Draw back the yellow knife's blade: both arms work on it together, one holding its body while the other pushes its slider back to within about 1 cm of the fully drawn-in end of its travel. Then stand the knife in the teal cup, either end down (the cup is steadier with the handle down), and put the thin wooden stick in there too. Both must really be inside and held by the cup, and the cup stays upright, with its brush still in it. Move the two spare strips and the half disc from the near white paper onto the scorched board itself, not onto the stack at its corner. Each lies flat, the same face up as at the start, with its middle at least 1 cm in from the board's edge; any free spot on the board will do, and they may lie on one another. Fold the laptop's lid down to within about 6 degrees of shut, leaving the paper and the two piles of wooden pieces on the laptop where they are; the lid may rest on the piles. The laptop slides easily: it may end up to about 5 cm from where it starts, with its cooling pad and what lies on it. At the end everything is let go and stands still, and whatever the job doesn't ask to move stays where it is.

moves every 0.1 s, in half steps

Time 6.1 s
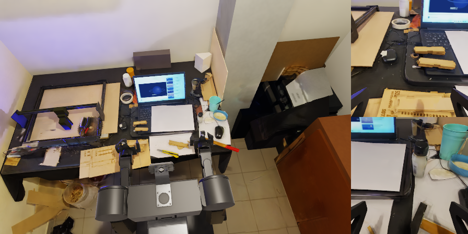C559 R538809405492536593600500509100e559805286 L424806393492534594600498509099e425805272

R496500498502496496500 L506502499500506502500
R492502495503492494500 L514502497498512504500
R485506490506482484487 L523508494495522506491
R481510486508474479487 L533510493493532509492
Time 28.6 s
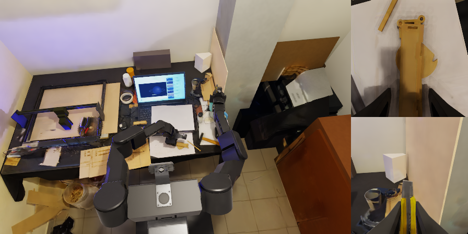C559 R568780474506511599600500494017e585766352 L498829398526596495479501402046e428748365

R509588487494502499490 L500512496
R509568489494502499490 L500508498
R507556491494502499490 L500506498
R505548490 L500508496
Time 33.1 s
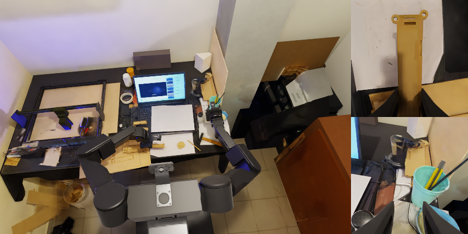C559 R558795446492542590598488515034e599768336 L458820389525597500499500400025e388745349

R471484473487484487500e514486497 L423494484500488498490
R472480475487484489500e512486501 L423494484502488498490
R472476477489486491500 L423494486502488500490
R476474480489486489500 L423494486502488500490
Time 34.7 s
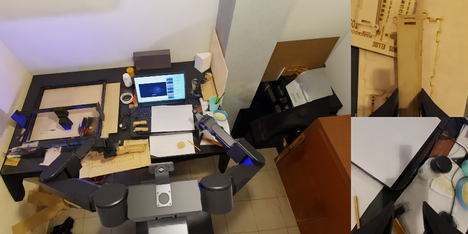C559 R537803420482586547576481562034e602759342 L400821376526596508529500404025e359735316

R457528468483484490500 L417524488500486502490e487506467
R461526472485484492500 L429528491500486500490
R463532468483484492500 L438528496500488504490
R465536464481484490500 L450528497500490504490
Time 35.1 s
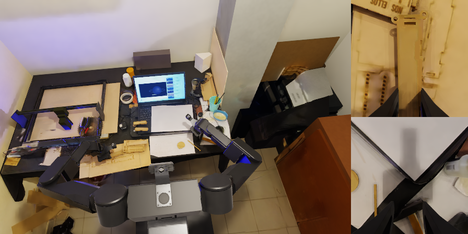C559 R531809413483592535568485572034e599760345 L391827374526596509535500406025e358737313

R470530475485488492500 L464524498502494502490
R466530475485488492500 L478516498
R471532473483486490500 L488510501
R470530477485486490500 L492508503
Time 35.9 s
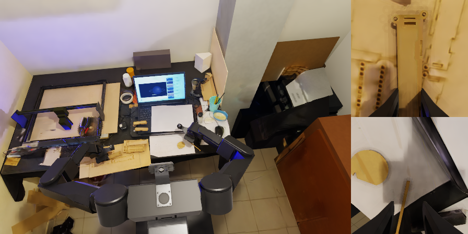C559 R522823402491599511553496585034e591761352 L386831373524596510537500407025e358738312

R490518499494496495500 L496500504
R494508503e490482519 L496500504
R495506508498498498500e492478523 L498498504
R501504512498496496500
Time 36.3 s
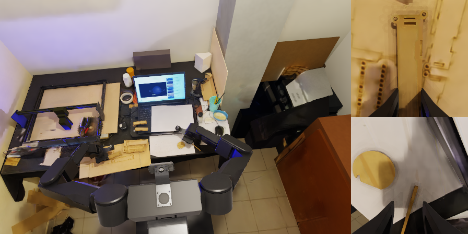C559 R520826400492600507550498586034e588759355 L386831373524596510537501407025e358738312

R503510510496498498500
R499514508
R493510507498498498500
R493502507e490486517
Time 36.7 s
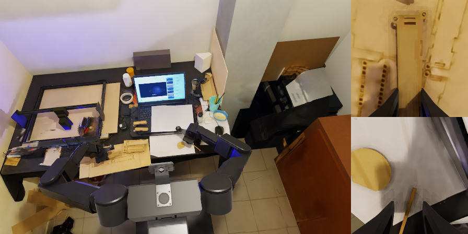C559 R521829400494600503549500587034e587759356 L386831374524596511537501407025e358738312

R495498510e494484516
R501492512
R501494510
R501496508
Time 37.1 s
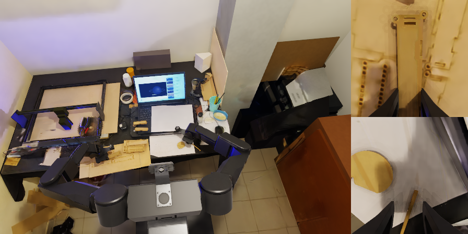C559 R520829400494600503548500587034e586758357 L386831374524596511537501407025e358738312

R501496508
R501496506
R500498504
hold
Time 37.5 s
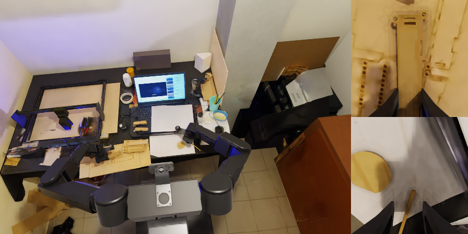C559 R521829401494600503549500587034e586757358 L386831374524596511537501407025e358738312

hold
L500500500500500500518
L500500500500500500518
L500500500500500500517
hold
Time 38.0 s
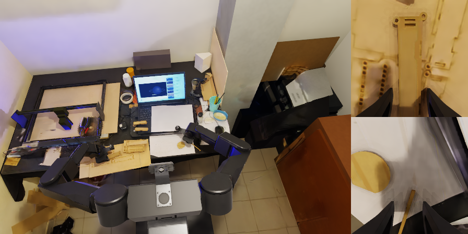C559 R521829401494600504549500587034e586757358 L386831374524596511537501407041e358738312

hold
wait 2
R498506504500500500489 L500490500
R497512506500500500489 L500480500
R497516506500500500494 L510462503
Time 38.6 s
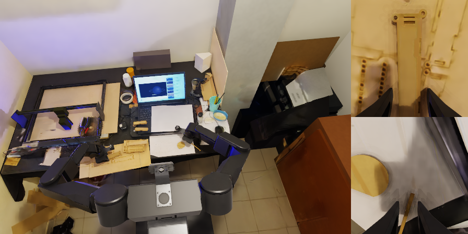C559 R520830402494600504549500587022e585758358 L386831373523597509537500407041e358738312

R499514506 L520452506
R502512504 L515448512
R500510502e495490510 L509456511
R500508500e497488510 L511466507502500498505
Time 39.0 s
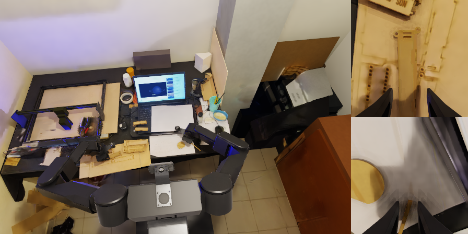C559 R520832403494600504549499587022e584758359 L389825374524597509537500407042e357736312

R502504500 L511472507502500498505
R502506500 L509474507
R502508498 L509474507
R500508496 L509472509
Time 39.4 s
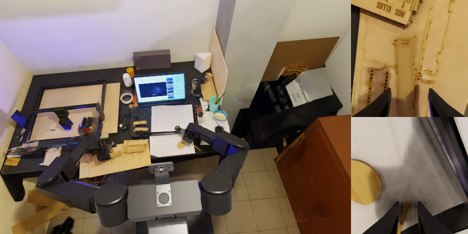C559 R520833403494600504549499587022e584757360 L391823374524597509537499407045e357735312

R498508496 L509472509
R499508494 L505476507
R499506494 L502480504
R499506494 L498484504
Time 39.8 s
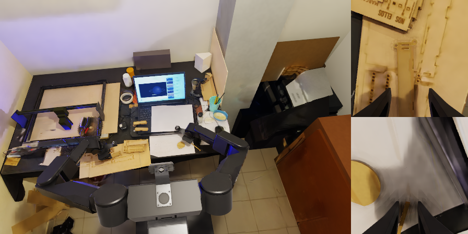C559 R520833404494600504549499587022e583757360 L393821375524597509536499407045e357735312

R499506494 L498484504
R499506494 L498484504
R500504496 L498484504
R498504496 L498490504
R500504496 L500494502
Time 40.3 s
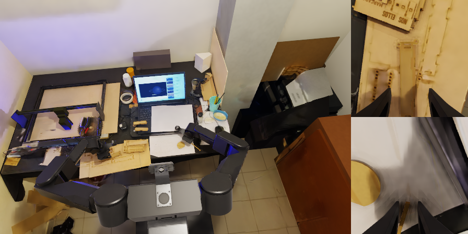C559 R520833404494600504549499587022e583757360 L392820375524597510537500407045e357734311

R498504496
R500504496
R500504496
R500504496
R500502496
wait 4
R500500498
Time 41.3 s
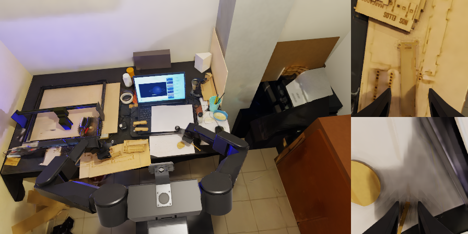C559 R520833403494600504549499587022e583757360 L392819375524596510537500407045e357734311

R500500498500500500479
R500500500500500500479
R500500498500500500491
hold
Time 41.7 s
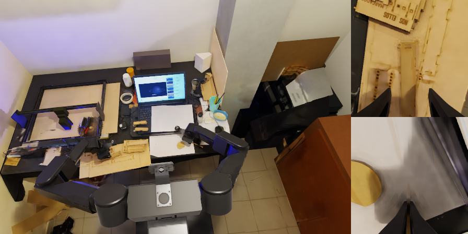C559 R520833403494600504549499587004e583757360 L392819375524596510537500407045e357734311

hold
hold
R502490500 L516502502
R502480500 L532502505
R505464509504502502498 L562502508500500500500
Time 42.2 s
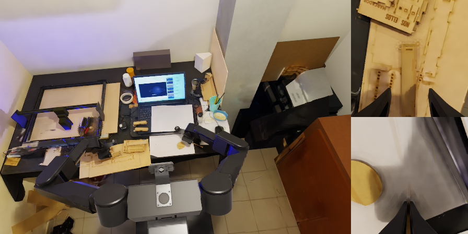C559 R520833402495600504549499587004e584757360 L394819376522597511540501408045e357734312

R508448517508506505498 L581504510498498500500
R514442523510508505498 L592508507
R515434536515510510498 L592510507498504498507
R518430546521512510498e535464495 L584510506498500500507
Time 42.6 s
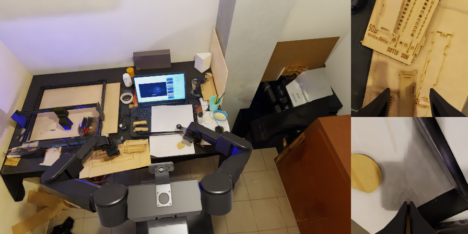C559 R521827403493600507553498585004e587755358 L405818380521597512543502410048e359737316

R523426553525514511498e537462494 L594510503496502498500
R516442538517508508498 L567512495496504498500
R515446534515508508498 L565514494
R516438544521514510498 L568516499496500502500
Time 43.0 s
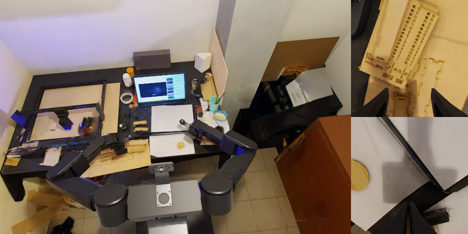C559 R525819409488597519561492579004e593751356 L417817383520597513545503411051e363741321

R525426551525516513498 L590516501496500500500e535550532
R521446536518510506498 L575514493496504496500e528542521
R519446534518510506498 L567512495496502496507
R516438542521512510498 L562510506498498500507
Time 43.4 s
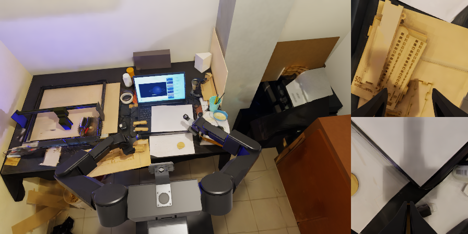C559 R528812415484594530568488573004e597749354 L429819383519598511546502411056e368747326

R525426549525516513498 L590508509498500498500
R525446535518512506498 L572506501
R521448532518510506498 L564506498498502498500
R516444538521512510498 L562510502
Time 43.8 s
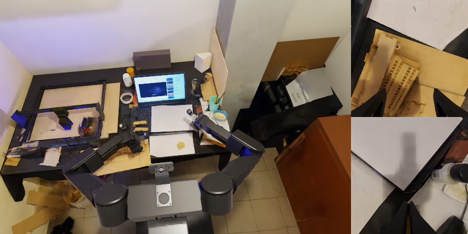C559 R531804421482589542574484565004e600748352 L440818386518598512548502412057e374751331

R528434545525516511498 L590510507498500498500
R525454531516510506498 L568508503
R523460528516508506498 L558510502498500500505
R524454539519512510498 L558514504498496504505
